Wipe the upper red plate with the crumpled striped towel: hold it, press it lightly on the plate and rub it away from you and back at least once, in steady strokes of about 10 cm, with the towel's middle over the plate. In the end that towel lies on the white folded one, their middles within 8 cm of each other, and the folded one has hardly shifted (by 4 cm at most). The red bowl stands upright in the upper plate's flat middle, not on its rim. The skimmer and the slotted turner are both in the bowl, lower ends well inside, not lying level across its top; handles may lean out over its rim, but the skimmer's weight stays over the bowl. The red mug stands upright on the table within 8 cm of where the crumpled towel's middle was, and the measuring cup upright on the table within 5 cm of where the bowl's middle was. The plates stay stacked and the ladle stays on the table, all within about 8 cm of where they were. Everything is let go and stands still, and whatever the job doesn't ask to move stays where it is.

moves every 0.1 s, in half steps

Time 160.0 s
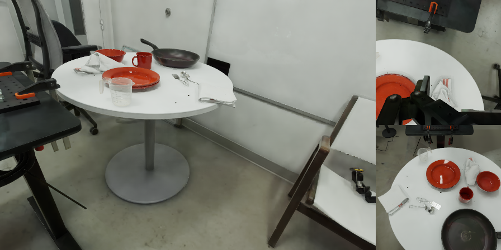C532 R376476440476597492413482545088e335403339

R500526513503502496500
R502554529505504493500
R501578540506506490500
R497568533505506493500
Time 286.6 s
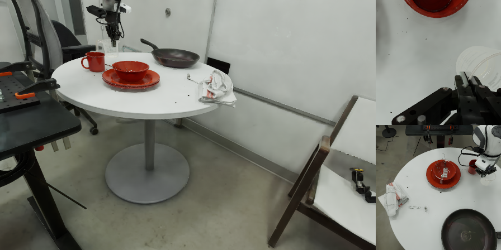C532 R402568528493599508429489569003e382440426

R501536522495504498497
R502530517495504498497
R501522515495502498497
R501518511
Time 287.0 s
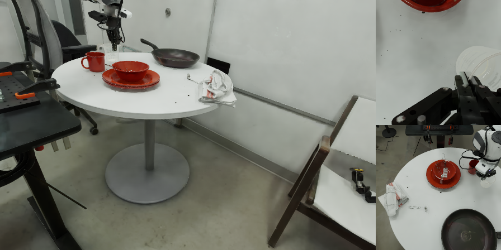C532 R401573530492599508429489570003e383445428

R502514508
R501514506496504497497
R502512504496504497497
R502512504
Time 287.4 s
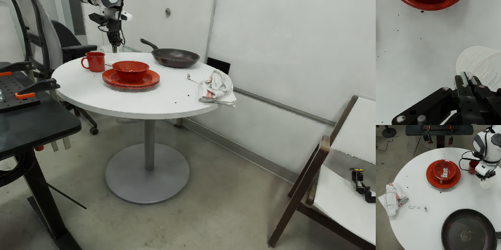C532 R401576531492599507429489570003e383447429

R503512505
R501508506
R502504508
R501502506498502496534
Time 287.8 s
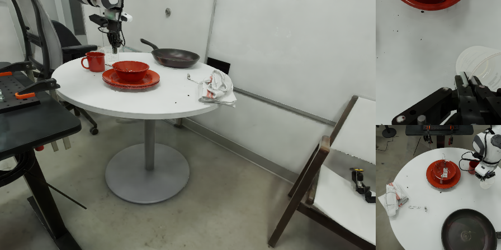C532 R401577531492599507429489570004e383448430

R501502506498502496534
R501502506496502497532
R503500505498504496523
R502500504496502497514e484502509
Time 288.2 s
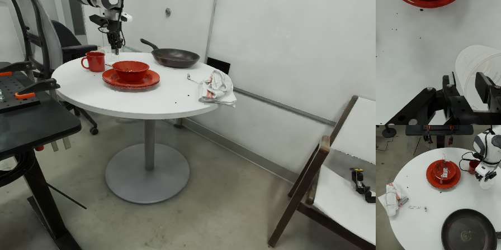C532 R402578531493600507429490570035e382448430

R500498500497502499505
hold
R495498498
R496498497
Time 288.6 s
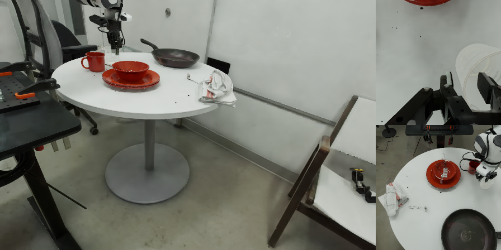C532 R402578532494600506429492570037e381449431

hold
hold
hold
hold
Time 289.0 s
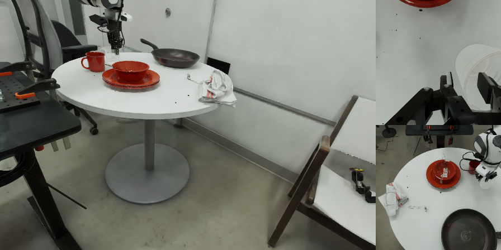C532 R401578531493600506431491571037e381449431

hold
hold
hold
hold
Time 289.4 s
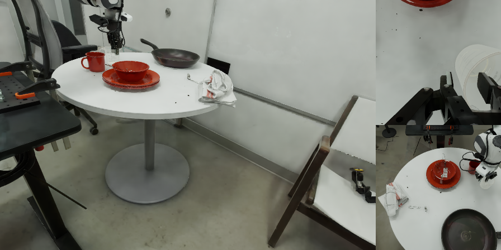C532 R401578532493600506430491571037e381448431

R503464496
R503430494
R505398493500500500516
R505374488500500500516
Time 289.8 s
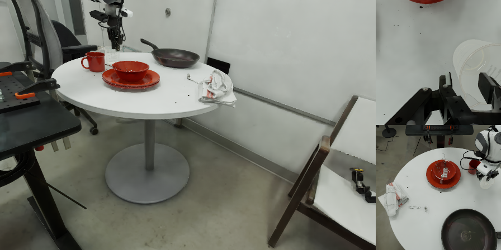C532 R402571533494600506430491571044e380445430

R500364484500500500540
R496366480498500501540
R493406474498500501535
R489446472498500501530
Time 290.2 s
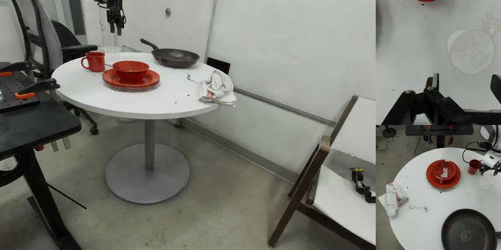C532 R404553534494600506430492571072e378437426

R489482472499500503521
R490500473499500503512
R492504477
R494498481
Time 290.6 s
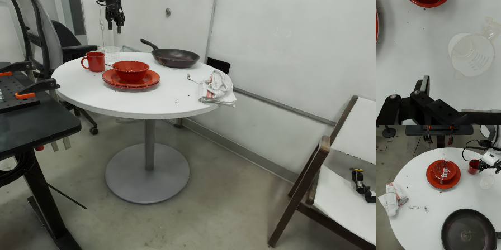C532 R403553532494600505430492571089e378435425

R497494486
R498490492
R501492497
R500496500
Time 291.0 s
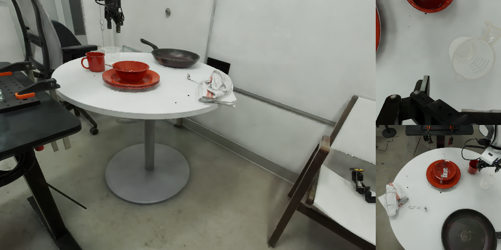C532 R402552530493600505430491571089e378434423

hold
R501504502
R502504504
R504502503
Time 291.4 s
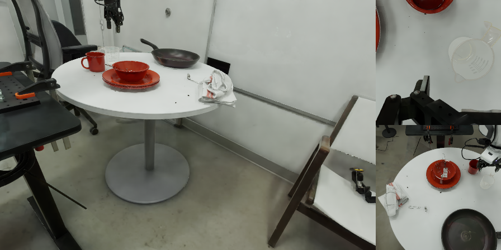C532 R402551530493600506430491571089e378433423

R505502504
R504502503
R504502503
R504502503
R504502503
R504502503
R504502503
R502502504
R502502504
R502502504
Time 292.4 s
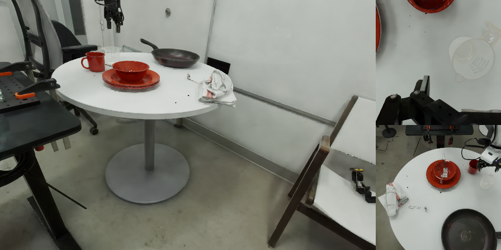C532 R402551530493600506429491570089e378433423

R502502504
R502502504
R502502504
R502502504
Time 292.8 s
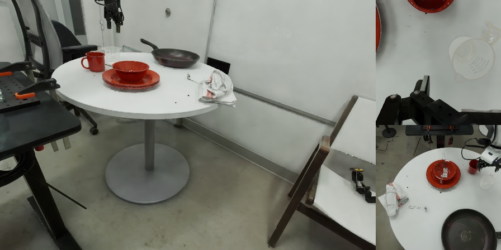C532 R402551530493600506429491570089e378433423

R502502504
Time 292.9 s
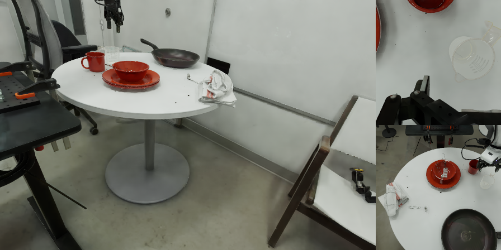C532 R402551530493600506429491570089e378433423

done
